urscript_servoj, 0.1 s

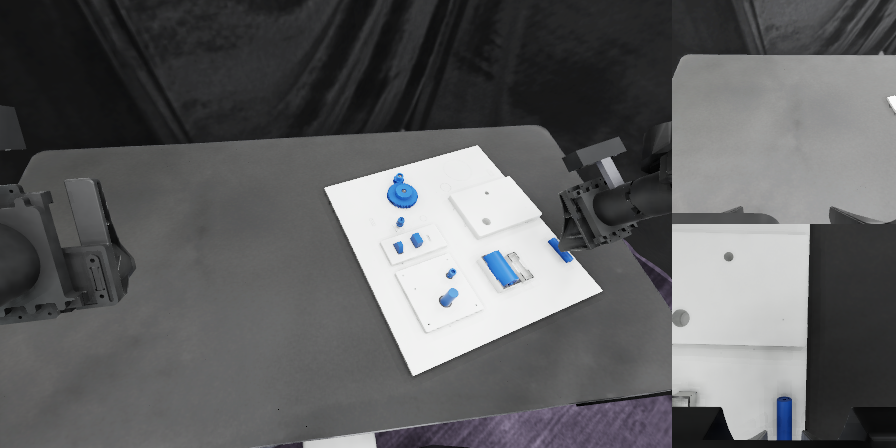R joints -30 117 87 -45 -14 -41, 364 -447 42, 34 8 -94, 22 -97 0, 29. L joints 0 71 71 -43 1 1, 330 246 232, 73 -1 -68, -3 -100 -1, 74. Camera 157 40 536, 53 -13 -84, -17 -98 4
servoj([-0.5247, 2.0408, 1.5195, -0.7869, -0.2461, -0.7182]) # right
rq_move(154) # right
servoj([-0.0041, 1.2460, 1.2456, -0.7452, 0.0091, 0.0177]) # left
rq_move(1) # left

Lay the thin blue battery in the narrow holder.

servoj([-0.5230, 2.0447, 1.5068, -0.7682, -0.2464, -0.7225]) # right
rq_move(155) # right
